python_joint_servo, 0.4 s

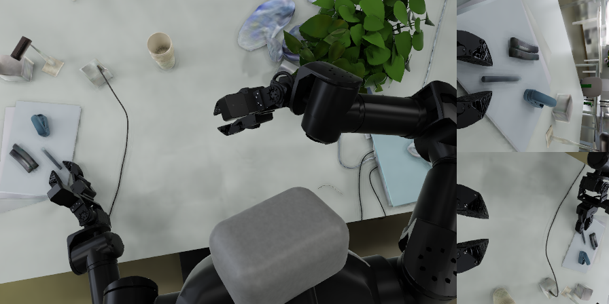R joints -67 -41 66 -128 -32 63 42, 392 29 255, 9 58 -81, 98 10 18, 30. L joints 23 21 13 -93 36 2 22, 391 545 17, 75 52 -41, 57 -82 1, 37. Camera 156 48 1130, 17 -3 -98, -18 -98 0
right.servo_j([-1.173, -0.717, 1.150, -2.239, -0.566, 1.095, 0.729])
right.gripper.move(0.030)
left.servo_j([0.406, 0.359, 0.223, -1.621, 0.630, 0.032, 0.389])
left.gripper.move(0.037)

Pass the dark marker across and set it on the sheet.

left.servo_j([0.451, 0.364, 0.237, -1.698, 0.645, 0.060, 0.413])
left.gripper.move(0.052)
